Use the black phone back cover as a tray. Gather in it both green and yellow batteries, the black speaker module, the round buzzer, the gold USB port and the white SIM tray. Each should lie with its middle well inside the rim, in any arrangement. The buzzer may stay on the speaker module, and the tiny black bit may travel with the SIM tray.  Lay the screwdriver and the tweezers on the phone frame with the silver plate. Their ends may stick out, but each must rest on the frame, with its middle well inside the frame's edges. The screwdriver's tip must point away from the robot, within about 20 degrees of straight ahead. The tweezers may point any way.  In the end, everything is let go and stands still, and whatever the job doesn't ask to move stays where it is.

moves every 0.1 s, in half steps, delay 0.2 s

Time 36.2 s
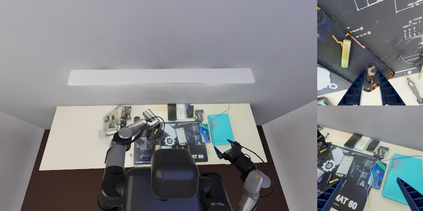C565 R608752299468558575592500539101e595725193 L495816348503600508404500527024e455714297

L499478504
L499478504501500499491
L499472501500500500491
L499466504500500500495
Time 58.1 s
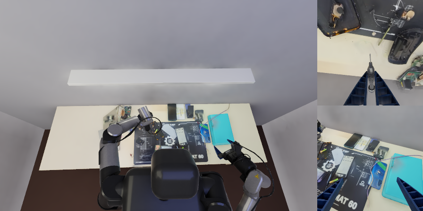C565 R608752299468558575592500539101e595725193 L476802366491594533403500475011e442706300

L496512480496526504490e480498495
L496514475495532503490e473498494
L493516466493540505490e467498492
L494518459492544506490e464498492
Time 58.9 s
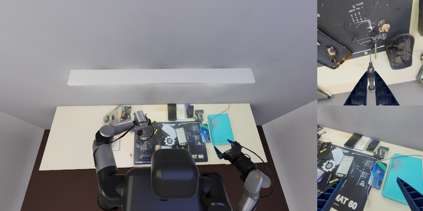C565 R608752299468558575592500539101e595725193 L475807352504596528407494536011e429704296

L493516418492560503490e454492480
L494514411492560500490e452490479
L496510405493558499490e453490477
L496506402494558497490e455488476
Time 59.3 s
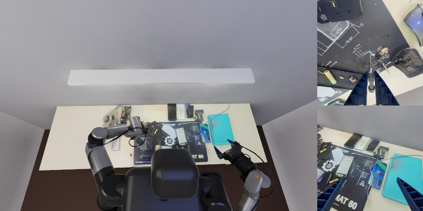C565 R608752299468558575592500539101e595725193 L475809335514597519433495574011e419702292

L497502401494556495490e456488474
L499498402495552493490e459486474
L502496405497550492490e463486475
L502492408497546492490e466488475
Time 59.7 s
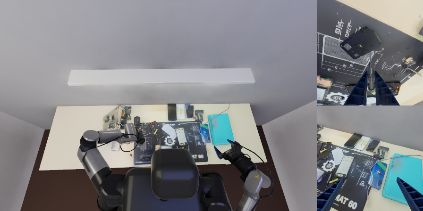C565 R608752299468558575592500539101e595725193 L475809316524597509469499595012e411699287

L501488415497538492490e470488476
L503486425498534490490e473488479
L503488433500528492490e478490480
L503490446498522493490e484492485
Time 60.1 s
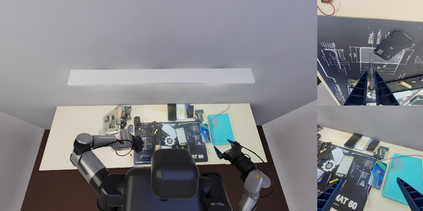C565 R608752299468558575592500539101e595725193 L476806300531595501497500600012e405696283

L504492460500518494490e488494489
L502496477500508497490e493496493
L499500489e496500496
L498500496
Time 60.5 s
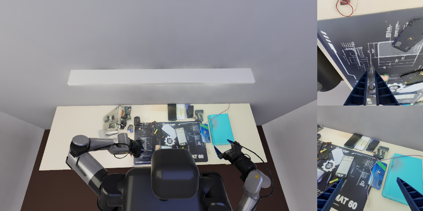C565 R608752299468558575592500539101e595725193 L476804293534594498507500600012e403695281

hold
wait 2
L500512497
L500524497
L501518499
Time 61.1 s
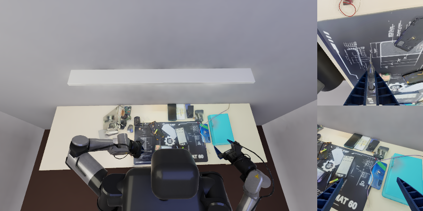C565 R608752299468558575592500539101e595725193 L476805293534594497507500600012e402696281

L501520496
L501526499
L501520496
L501518499e500522492
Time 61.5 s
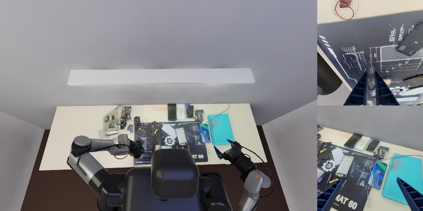C565 R608752299468558575592500539101e595725193 L476810293534594498507500600012e403699281

L501522499e501526490
L503520497
L503518497
L503518500
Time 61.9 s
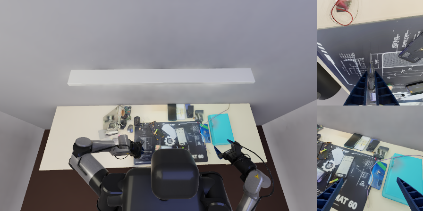C565 R608752299468558575592500539101e595725193 L476813293534594497507500600012e404702280

L503516500
L501514499
L501512499
L501508496500500500514
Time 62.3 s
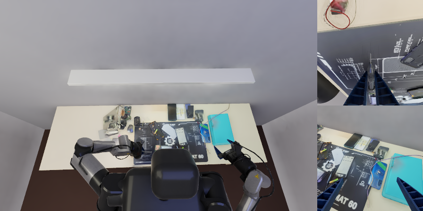C565 R608752299468558575592500539101e595725193 L476816293534594498507500600012e405704280

L501502496500500500507
hold
hold
hold
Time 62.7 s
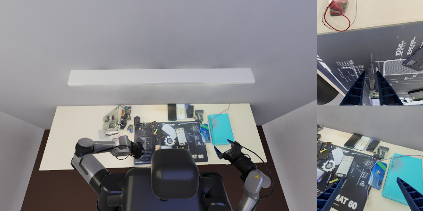C565 R608752299468558575592500539101e595725193 L476817293534594498507500600018e405705280

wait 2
L500490500
L500478500
L500472503500500500507
L500470503500500500507
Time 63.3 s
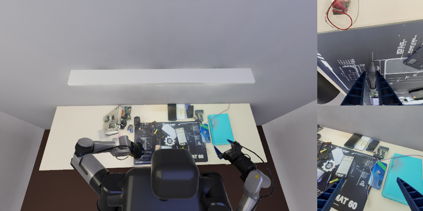C565 R608752299468558575592500539101e595725193 L476815292534594497507500600018e404704280

L500472503501500499505
L500484503
L499494501
hold
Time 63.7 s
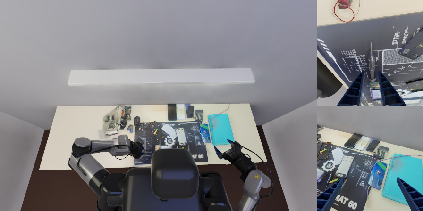C565 R608752299468558575592500539101e595725193 L476810293535594498507500600026e403701280

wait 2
L479498503499498504500e497488503
L421496507498494520500e487460499
L346488513498488536500e475426491
L292468513497478545500e466400478
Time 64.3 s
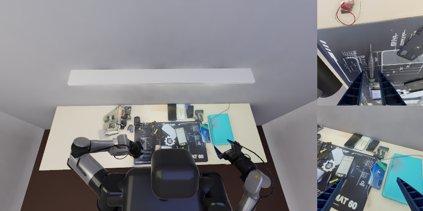C565 R608752299468558575592500539101e595725193 L469809293529596498505501600026e401695278

L268446504497468548500e462388458
L277428485497460545500e463392440
L308424465496454537500e468408425
L357434450497454524500e475430423
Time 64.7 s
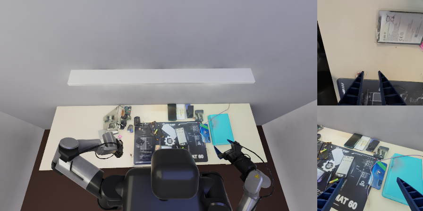C565 R608752299468558575592500539101e595725193 L419797292494600497478502598026e393676268

L407454448498462514500e487448443
L451474464499476507500e499464475
L484490485499490501500e507476504
L498498496e511482518
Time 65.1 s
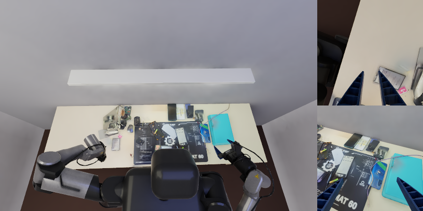C565 R608752299468558575592500539101e595725193 L402789284485599493457500590026e388668256

Le513484522
Le513484522
Le513484522
R492504503499496499500e504500504
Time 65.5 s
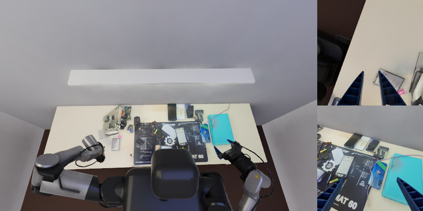C565 R608752299468558575592500539101e596725194 L402789284485599493456500590026e388667255

R470514516494488497500e518500516
R439524529490476493500e536500532
R415534534484464488500e551500548
R401542532479456481500e561496563
R398546524479452476500e566488576
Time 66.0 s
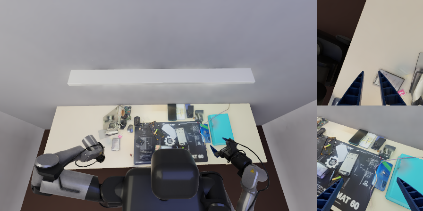C565 R598757303461565565585499552101e601724200 L402789284485599492456500590026e388667255

R406550512478450467500e567480581
R425552497479450460500e564470587
R447546487482452454500e561462587
R475542480485458451500e553454585
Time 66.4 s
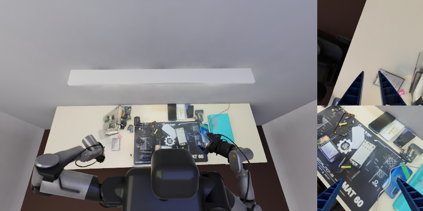C565 R580768306461583539562492578101e614720215 L402789284485599492456500590026e388667255

R499534480490462451500e545448578
R519526482492468452500e536446567
R530516484495474458500e529448558
R533506490498480463500e522452544
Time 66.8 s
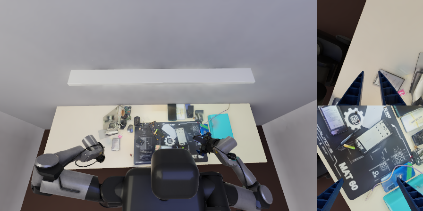C565 R580776302486596524535483592101e623711229 L402789284485599492456500590026e388667255

R531502490498486472500e514464532
R518500495501490484500e508478518
R507500498500496494500e503490505
hold
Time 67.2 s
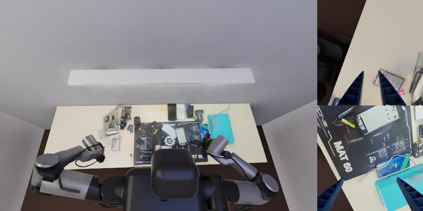C565 R586777300503597522521478595101e627704237 L402789284485599492456500590026e388667255

hold
hold
hold
R497502500e499500501
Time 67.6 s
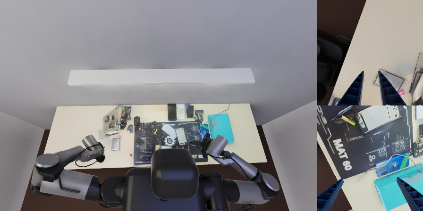C565 R586777300503597522521478595101e627703238 L402789284485599492456500590026e388667255

R489508501499496501500e497506506
R476514503497492503500e495512512
R462522503497488506500e491518522
R449526506497484506500e490522529
R441532503495480506500e485526538
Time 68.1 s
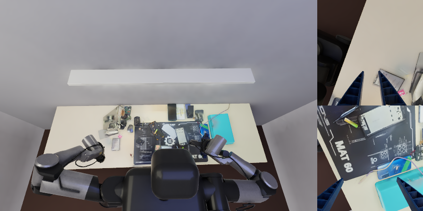C565 R580780300500598520515480597101e626706242 L402789284485599492456500590026e388667255

R431534502495474506500e483528546
R426534501496470504500e477526552
R425536500496466502500e475524558
R426536498494464500500e471520565
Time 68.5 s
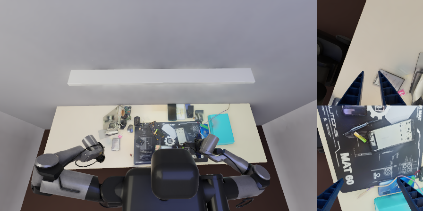C565 R569787300494599516500484599101e623710249 L402789284485599492456500590026e388667255

R429536495496462499500e468514568
R437534495497460495500e465508568
R450532493498458490500e464504570
R460530496501458487500e464496567
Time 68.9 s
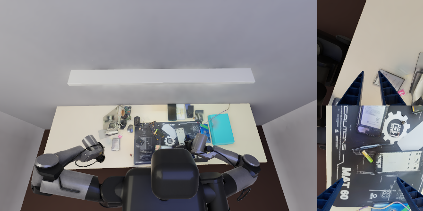C565 R556795298493599510473489596101e617712262 L402789284485599492456500590026e388667255

R473530497501458487500e464492564
R486526501502460486500e465486557
R497524506503464484500e466484553
R503520508503468484500e467484549
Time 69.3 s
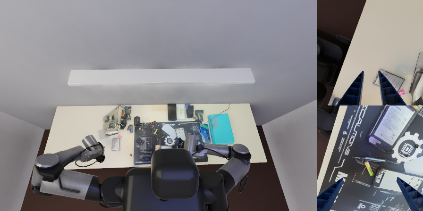C565 R551802297501600509443493582101e609711275 L402789284485599492456500590026e388667255

R509514511503472484500e471484541
R511510512504476487500e476486532
R508508512504482490500e481488524
R505504507503490494500e487494515
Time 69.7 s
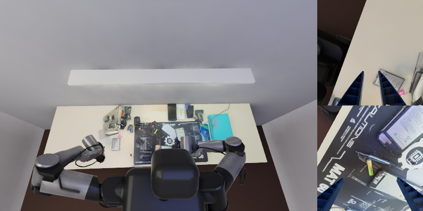C565 R553804298509599512430498571101e605708282 L402789284485599492456500590026e388667255

Re493498507
R496500502
R496500502
R494500500
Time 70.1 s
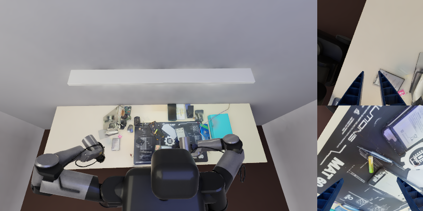C565 R554805299512598513427499568101e603707284 L402789284485599492456500590026e388667255

R496500499
hold
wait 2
R499508499500498500460
R499516499500496500460
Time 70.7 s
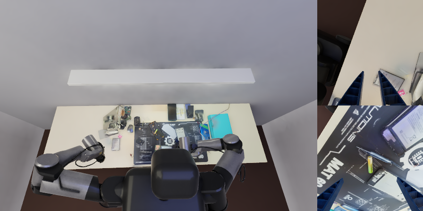C565 R553805299511598513427499568094e603707284 L402789284485599492456500590026e388667255

R501520499499498499460
R501520496499498499460e489498509
R500514497500498500466e489492512
R501510501500498500482
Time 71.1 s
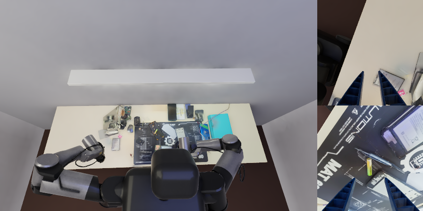C565 R553808299511599513426499567038e602708285 L402789284485599492456500590026e388667255

R501512501500498500495
R500512500
R501514499
R503514497
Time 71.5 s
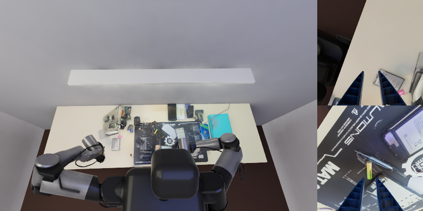C565 R553810299511598514425499566021e601708286 L402789284485599492456500590026e388667255

R503512497
R501510496e493500505
R500510497
R501508501
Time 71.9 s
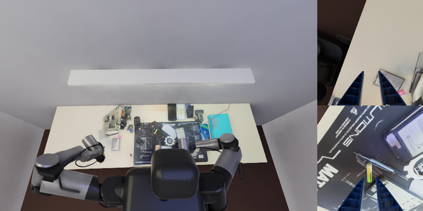C565 R553813299510599513425499566021e600709286 L402789284485599492456500590026e388667255

R501506501
R503508500
R501508499
R501508496
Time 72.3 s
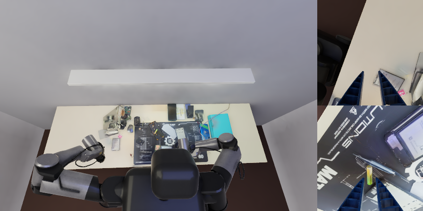C565 R553814300510598514425499566021e600709286 L402789284485599492456500590026e388667255

R500508497
R501510499
R501508499
R503508497
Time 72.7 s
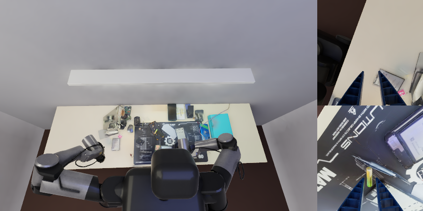C565 R553815300510599514425499566021e599710286 L402789284485599492456500590026e388667255

R501508496
R501508496
R500506497
R501502499
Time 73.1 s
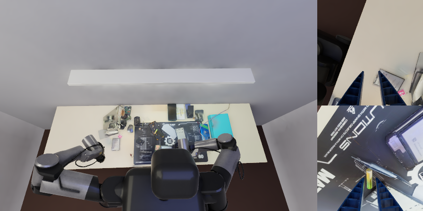C565 R553817299511599514424499566021e599710286 L402789284485599492456500590026e388667255

hold
hold
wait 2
R501502499500500500479
R501500499500500500479
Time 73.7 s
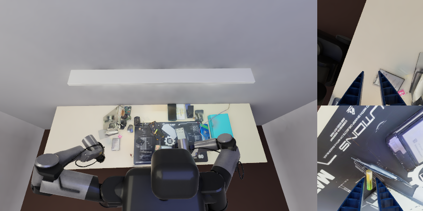C565 R553817299511599513424499566015e599711286 L402789284485599492456500590026e388667255

R503500500500500500492
R503500500500500500492
R500500500500500500492
R500492500
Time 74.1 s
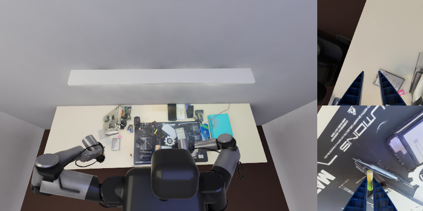C565 R553817299511599513424499566009e599710286 L402789284485599492456500590026e388667255

R500484500
R500476503
R499470507
R499468507
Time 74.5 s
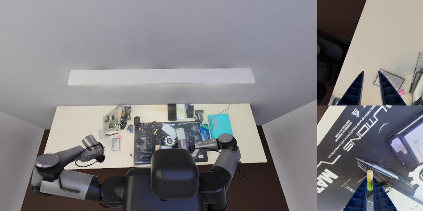C565 R553815298511599513424500565009e600709286 L402789284485599492456500590026e388667255

R499470507
R497482506
R499492507
R499496504
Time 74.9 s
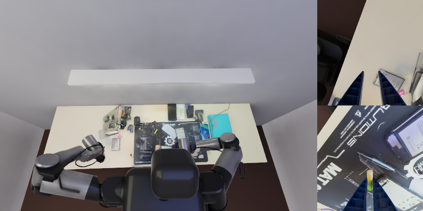C565 R553810298511599513424500565009e601707287 L402789284485599492456500590026e388667255

R499498504
R499498504
R499498504
R499498504
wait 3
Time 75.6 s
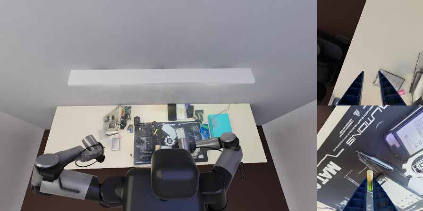C565 R553809299511599513424499565009e600707287 L402789284485599492456500590026e388667255

hold
R496500504500498500492e495502503
R485504516500492497492e484504509
R466510532500482497492e468510517
R449512545500476500492e456512522
R434512556500472500492e446512527
R420510562500468500492e432512531
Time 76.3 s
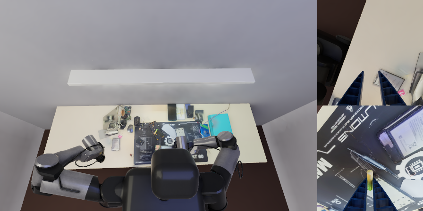C565 R547811305511598514418501557009e594708290 L402789284485599492456500590026e388667255

R407506562500466500492e425510530
R401502562500464500492e419508527
R394498558500464503492e418506523
R395492551500466503492e419502519
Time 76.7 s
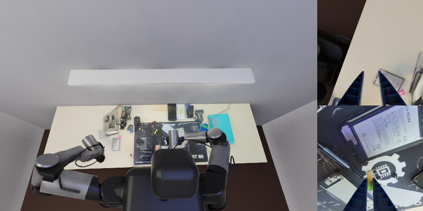C565 R530813317508598516406502534008e580710295 L402789284485599492456500590026e388667255

R399490541500468503492e421500513
R407488535502472504492e430500507
R422488524500476503492e441498503
R441490515500482503492e455498502
